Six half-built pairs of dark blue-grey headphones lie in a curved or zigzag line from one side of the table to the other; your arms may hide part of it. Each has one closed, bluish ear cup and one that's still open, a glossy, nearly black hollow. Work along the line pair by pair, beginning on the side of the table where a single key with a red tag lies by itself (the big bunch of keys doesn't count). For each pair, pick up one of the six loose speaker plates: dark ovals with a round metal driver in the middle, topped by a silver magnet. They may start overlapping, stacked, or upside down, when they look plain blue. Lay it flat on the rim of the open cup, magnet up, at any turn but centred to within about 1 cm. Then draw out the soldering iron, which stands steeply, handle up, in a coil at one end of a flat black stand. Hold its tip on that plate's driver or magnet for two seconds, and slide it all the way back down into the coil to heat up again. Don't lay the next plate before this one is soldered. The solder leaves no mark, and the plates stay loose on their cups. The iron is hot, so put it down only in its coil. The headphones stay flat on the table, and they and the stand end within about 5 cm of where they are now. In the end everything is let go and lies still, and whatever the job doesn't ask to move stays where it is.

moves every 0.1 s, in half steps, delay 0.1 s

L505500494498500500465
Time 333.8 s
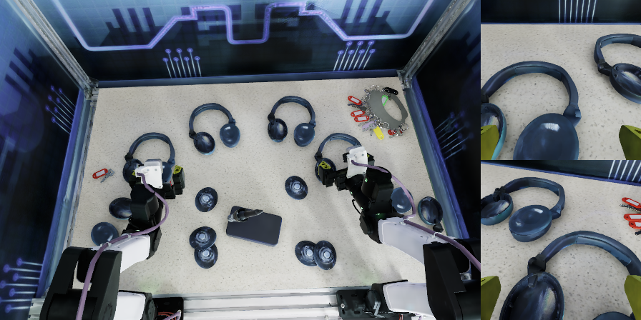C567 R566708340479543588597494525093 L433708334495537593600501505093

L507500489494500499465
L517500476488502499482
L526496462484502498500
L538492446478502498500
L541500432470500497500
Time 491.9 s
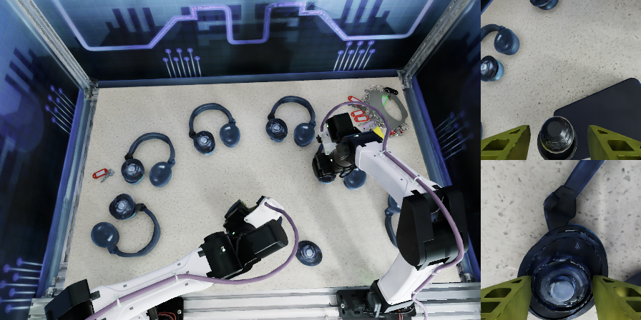C567 R559720336495599516597501524044 L499691297512570570574540446044

hold
hold
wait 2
R500498500500500500516
R500498500500500500516
R500498500500500500513
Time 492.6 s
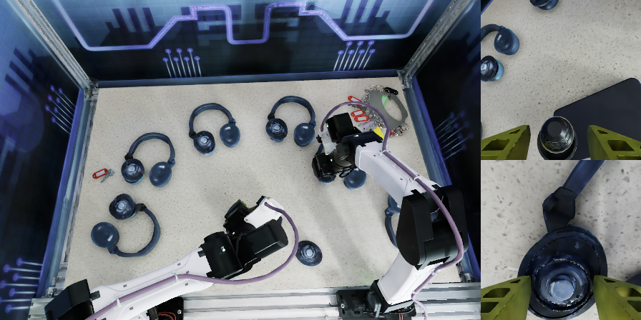C567 R559720336495599516597501524052 L499691297512570570574540446044

R500498500
R500498500
R500498500
R500496500 L500500500500500500460
R498494500 L500500500500500500460
R498484502502500500500 L502496500500500500478
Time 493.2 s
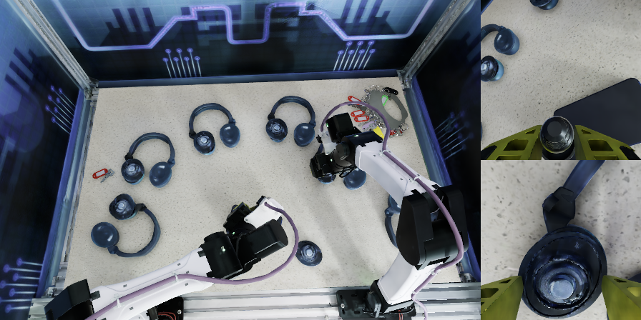C567 R559720336495599516597501524058 L500691297513571570574540446019

R498476502504500500500 L504492500500500500484
R496462498506500501500 L506484499500500500484
R495448493508498503500 L510478497500500500484
R489438475512498503500 L515468493
R482428456514496503500 L517462490
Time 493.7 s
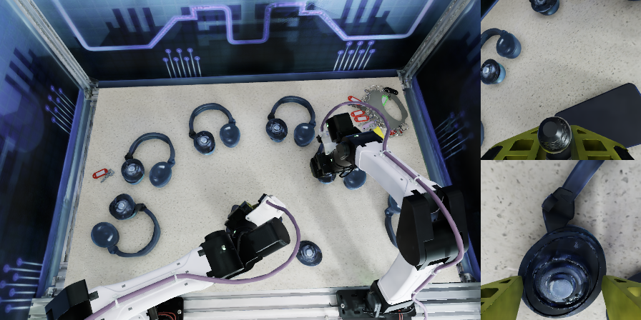C567 R559719336495598517597501524058 L501688297514570570574540446016

R475436429514496505500 L517454488
R469454412514494505500 L516450486
R472470425510496505500 L509462489497496506490
R473480431512498505500 L505466488499496508490
R470482437515498506500 L501468488499496508490
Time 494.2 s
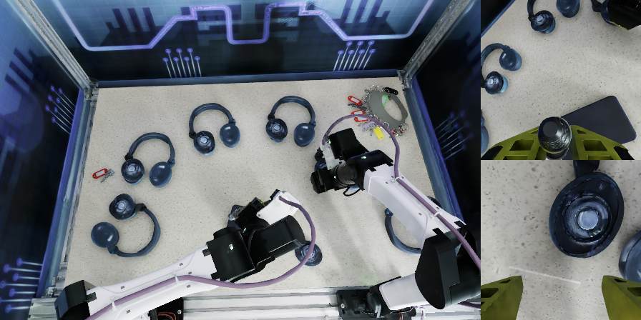C567 R557712322493597522596501527058 L507677296517570570574538444016

R466486424517498506500 L505462488499496508490
R471480451517498506500 L501472492501494506490
R472478457519500508500 L501470494501494506490
R473484451519502508500 L501470494501494508490
R467490428519498508500 L509458495503496506490
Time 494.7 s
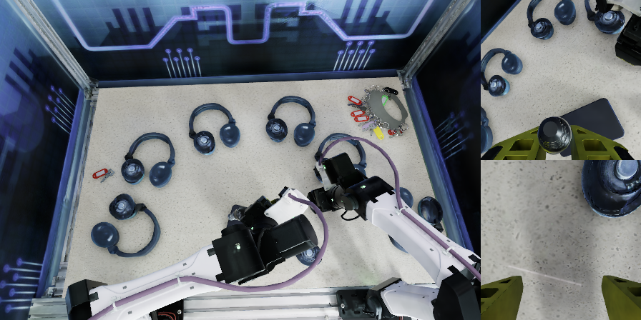C567 R553713308491596526595500531058 L511669294517571569574537444016

R473486449517500508500 L504468496503496506490
R475484453517502510500 L504476502504496504490
R473488449517504510500 L509482509504496502490
R469492428517500510500 L519480512506498501490
R475490449515502510500 L513484511
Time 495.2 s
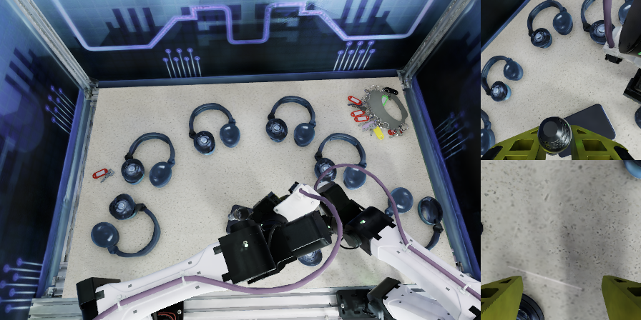C567 R548713294488594532593500536058 L516662294519570569574536443016

R481490452515506510500 L522490520507502495490
R480494444513506507500 L533496532507506489490
R480496440513504507500 L538496536507508487490
R485494448511506507500 L555508550508512477490
R497496455510510505500 L564522559509518473490
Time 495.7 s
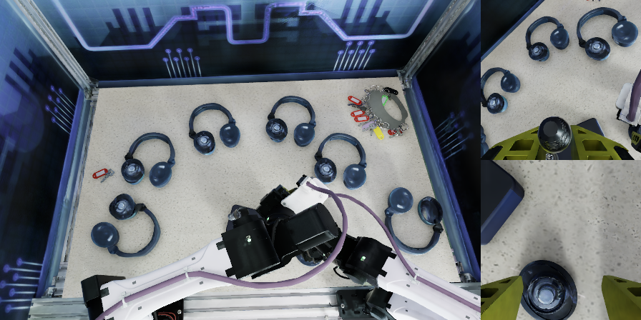C567 R542713282483591538592500540058 L521659298525567570575533442016

R502498460508510503500 L565528555509518473490
R507498469506508503500 L572524558511520469490
R510498477506510501500 L580518561514522463490
R512498481504508500500 L580520561512522463490
R511498487504506500500 L580524563512524461490
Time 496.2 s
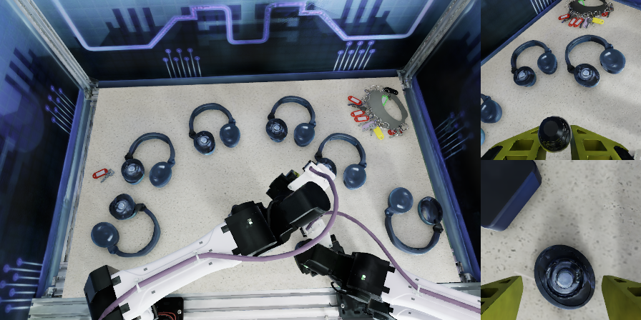C567 R539713275482589541592501539058 L530664309540559570574523437016

R515498493502506500500 L584520563514526459490
R513498495 L579514556514526459490
R513498495 L578512558514526459490
R513498495 L579512556515526457490
R513498495 L569508547514524461490
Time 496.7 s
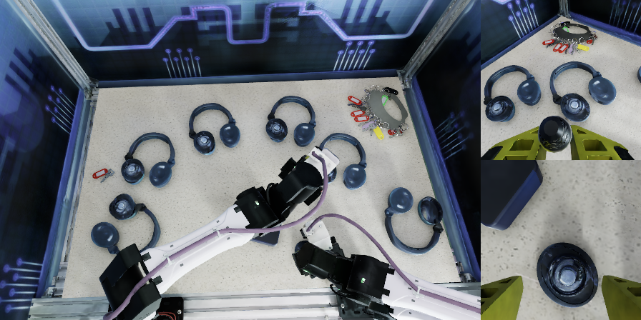C567 R539713275482589542593501538058 L541671321558547567571512430016

R511498495 L562516543514522463490
R506500497 L555518534513520467490
R504500498 L547514527513518471490
L536518522510516477490
L527516515508514481490
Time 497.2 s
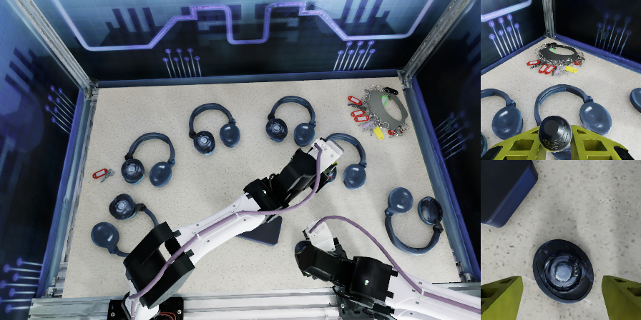C567 R541713274482589543593501537058 L551678329570535562566504425016

L521514512508512483490
L515512510507510487490
L512514505505508488490
L506518503505506492490
L504522500503504494490
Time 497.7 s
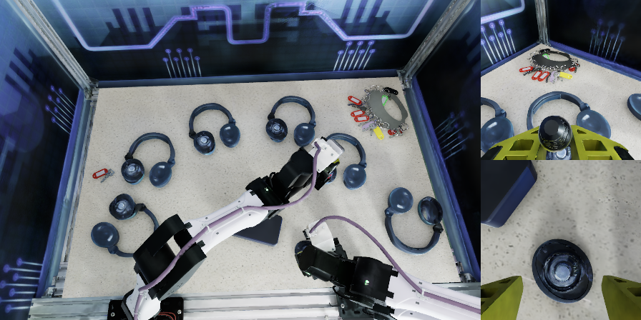C567 R541713274483589543593501537058 L554680331574530560563501422016

L502526500503504494490
L500526500
L500528500500504496490
L500522500
L500514500
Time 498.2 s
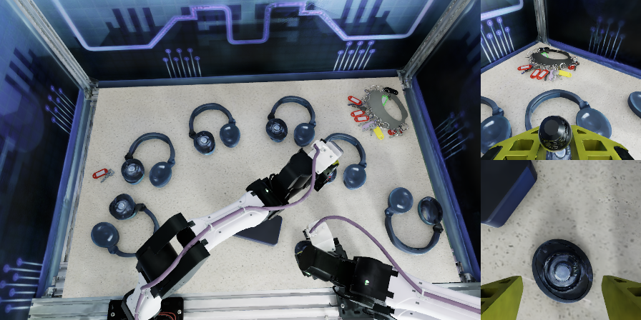C567 R541713274483589543593501537058 L554683331574530560562501422016

L500510500502504496490
L500510500502504496490
L500510500503504494490
L500510500503504494490
L500510502
L500506502
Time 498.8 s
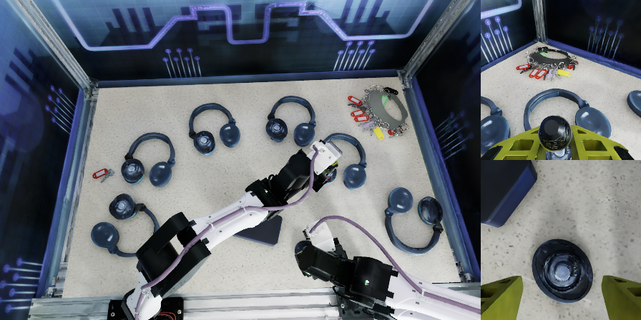C567 R541713274483589543593501537058 L554684331575530559561501421016

hold
L502494498
L502494498
L500498498
hold
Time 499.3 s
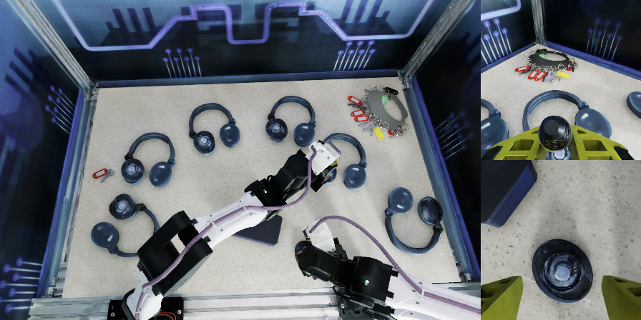C567 R541713274483589543593501537058 L554684332576528559561500421016

hold
L498506498498498504490
L498512498
L496520498495498508490
L496528498495498510490
L494532495493498509490
L494532495493498509490
L494538495493498511490
L494540495491498513490
L494542495491498513490
L492542497491498513490
